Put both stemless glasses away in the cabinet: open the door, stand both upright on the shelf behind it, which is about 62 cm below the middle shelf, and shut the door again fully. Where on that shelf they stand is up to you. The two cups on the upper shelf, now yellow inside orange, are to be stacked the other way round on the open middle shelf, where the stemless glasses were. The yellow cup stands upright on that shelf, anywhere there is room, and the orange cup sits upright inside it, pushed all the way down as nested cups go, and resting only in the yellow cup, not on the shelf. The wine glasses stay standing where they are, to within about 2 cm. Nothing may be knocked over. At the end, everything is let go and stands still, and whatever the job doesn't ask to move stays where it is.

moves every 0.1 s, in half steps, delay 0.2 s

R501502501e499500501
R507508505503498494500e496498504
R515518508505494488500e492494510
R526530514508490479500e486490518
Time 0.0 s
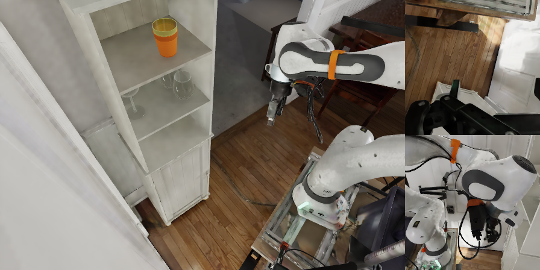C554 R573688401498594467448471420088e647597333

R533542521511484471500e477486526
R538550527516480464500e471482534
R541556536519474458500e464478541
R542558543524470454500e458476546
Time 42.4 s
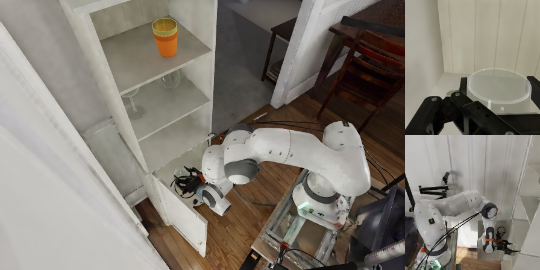C554 R469812415428516568568498573072e537684365

R457534518499488501490
R461534511500490503490
R467532505500490503490
R477530499501490501490
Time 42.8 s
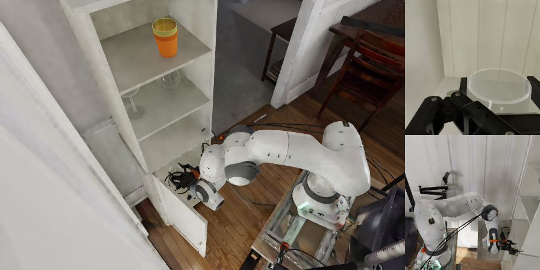C554 R461814421428516567568499573072e538688366

R489534497500490500490
R496536496500492500490
R499538493500492500490
R500538492499492501490e512542492
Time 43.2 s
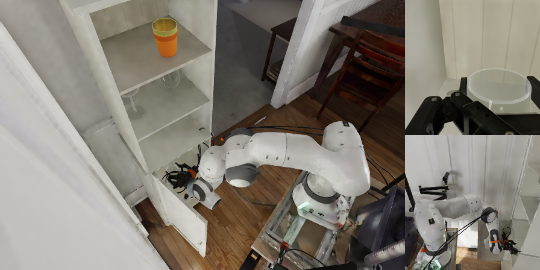C554 R457816423427516567567499574072e539692366

R500540492499492501490e513542491
R500538492499492501490
R500532492500492503490
R502524490500492503490
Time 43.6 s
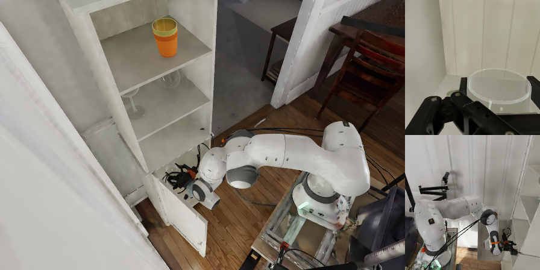C554 R457819423427516566567499574072e540695366

R503520489500494503490
R503516489499494501490
R505514488499494501490
R506514489500494500490
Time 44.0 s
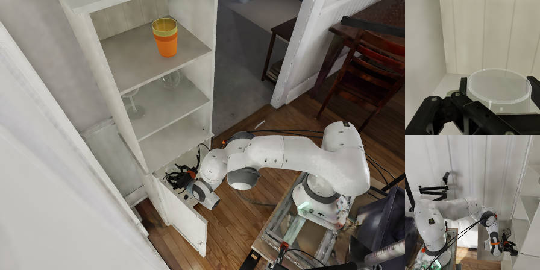C554 R456821423427516566567499574072e541698366

R506514489500494500490
R503510492499494501490
R499506493
R499502496
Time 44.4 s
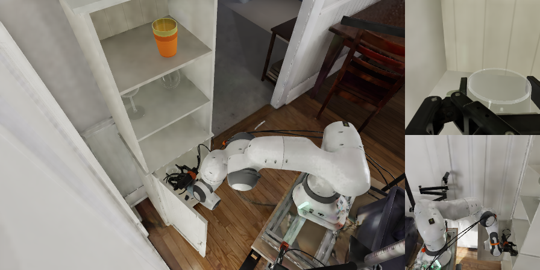C554 R457822423426516565566498575072e541699366

R499502496
R500502497
hold
hold
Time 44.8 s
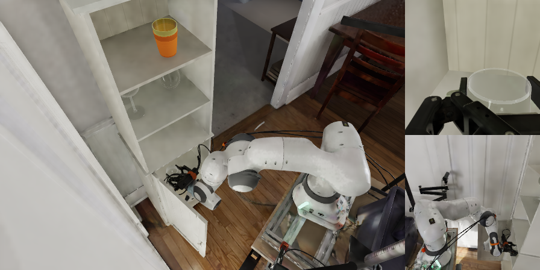C554 R457822422425516565565499576072e542699365

hold
hold
hold
R503502500
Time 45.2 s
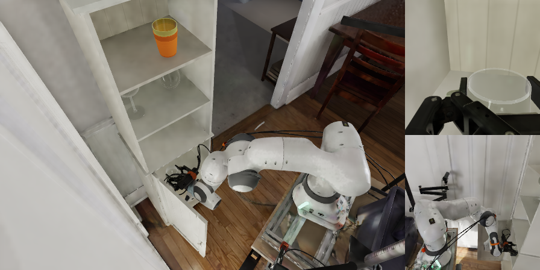C554 R457822422425516564565500576072e542699365

R503502500
R503502500500500500516
R503502500500500500516
R504502502500500500516
R504502502500502500510
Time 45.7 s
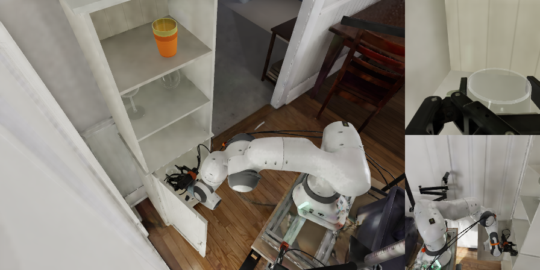C554 R456822422424516564564500577074e542699365

hold
R498496504
R497494503
R497494503
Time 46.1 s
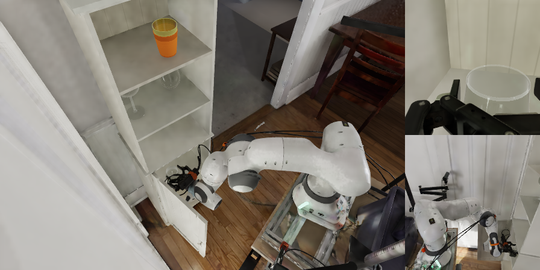C554 R457823422424516563564500577087e542700365

R497494503
R497494503
R499496501
R519490485
R538484468
R562474452
R579466442
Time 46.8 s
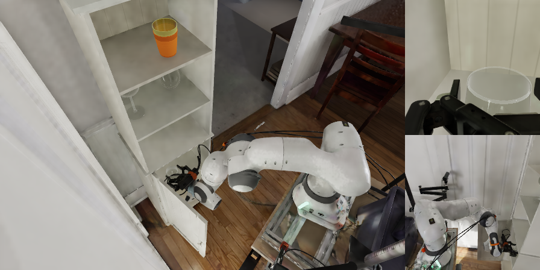C554 R457823422424515564565500576087e542699365

R568464452
R572454454
R577446457
R586438455
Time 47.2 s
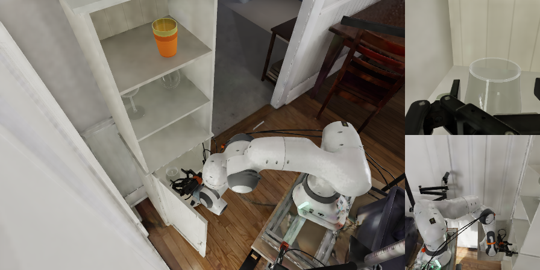C554 R464822414424515563564500577087e540695362

R573446464
R589428458499506496500
R604410454499508496500
R614380459497516494500
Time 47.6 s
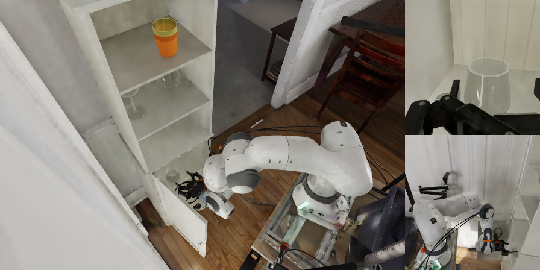C554 R473817408424515563564500577087e538688358

R592394471497514494500
R586376479495518491500
R578356497492524491500
R580336508491530490500
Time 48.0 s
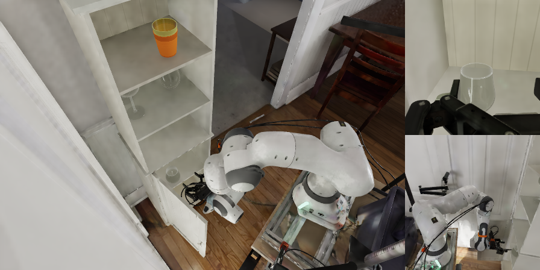C554 R484807403428517567568500573087e536675355

R566368508492524491500
R560362510492522491500
R562356514493522490500
R559342517498522491500
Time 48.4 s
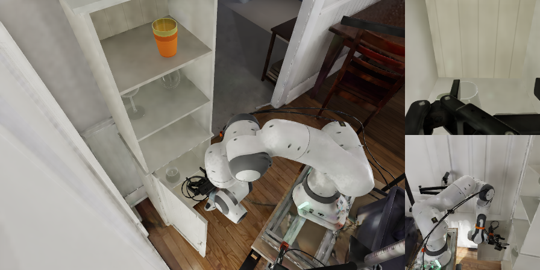C554 R491789402436521574575501566087e537655355

R553326514499520490500
R543366509499514493500
R538364506500510494500
R536360508503508494500
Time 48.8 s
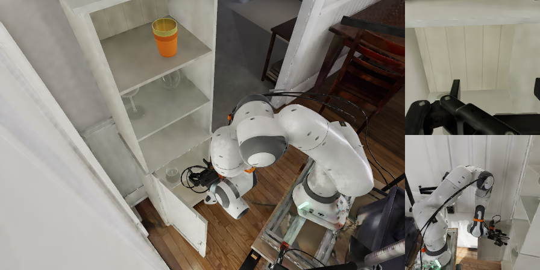C554 R494769405442522579581502559087e543636355

R533344510506508495500
R531330510506506497500
R529320509506506497500
R532316509504506499500
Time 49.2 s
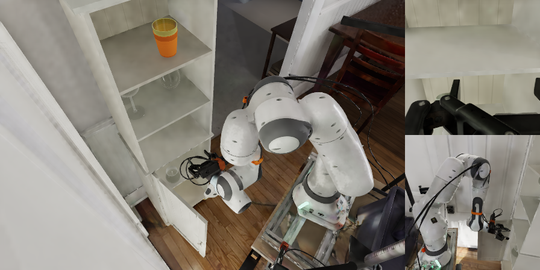C554 R495750406444520580582501557087e554619356

R533318510506506500500
R533320510506506500500
R535324512506506500500
R533326510504506499500
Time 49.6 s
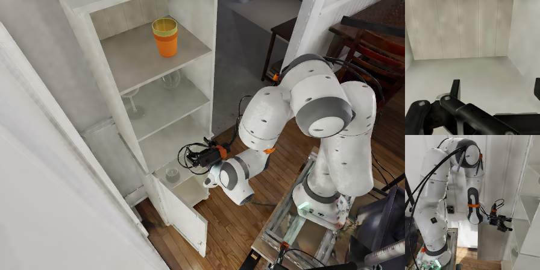C554 R495725407444515581582501557087e572603355

R533328510504506499500
R532328509504506499500
R531330510504504502500
R529334511504504502500
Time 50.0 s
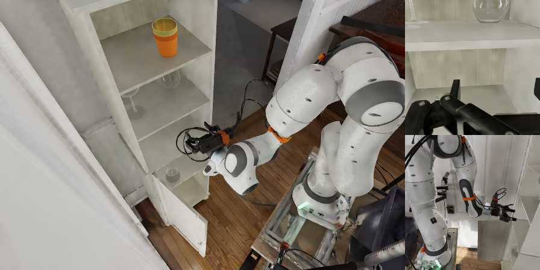C554 R495699409445510583583500556087e595592355

R515358532
R502380550500504500500
R485424567
R465456578
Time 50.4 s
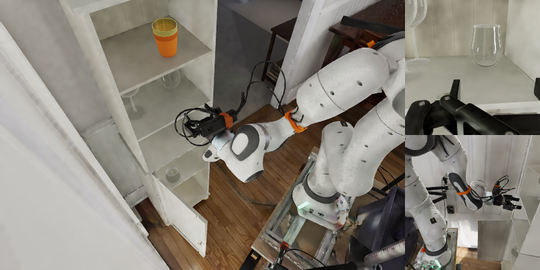C554 R495675412445505583583500555087e615589354

R445480582
R449496565
R440506568500500494500
R434512570
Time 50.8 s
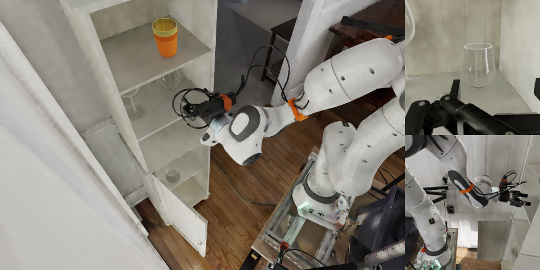C554 R494666422447505585585502553087e620589355

R427512577
R433512569
R437512565
R445512555
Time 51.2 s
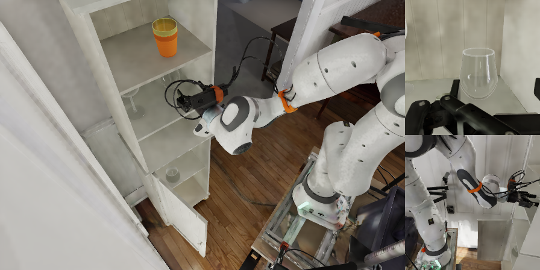C554 R488666431448505585585499552087e612589357

R449510548
R455510543
R460508536
R463508531
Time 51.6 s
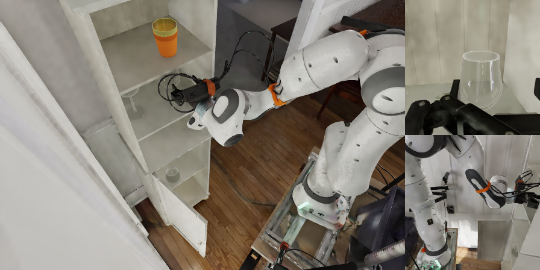C554 R482666439448505585585499552087e605590359

R466508528
R469508525
R470508524
R470508524
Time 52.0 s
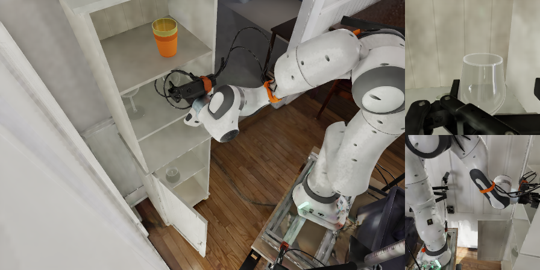C554 R480667443448505585585499552087e602590360

R472508520
R475508517
R478508512
R481506509
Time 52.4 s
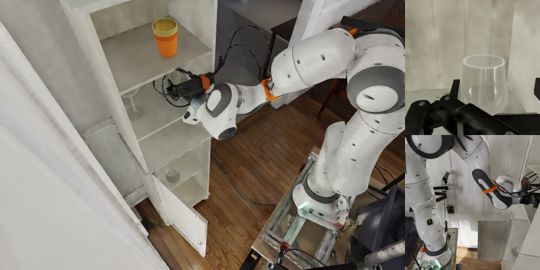C554 R478667445448505585585499552087e600591361

R483506508
R483506508
R484506506
R488504505
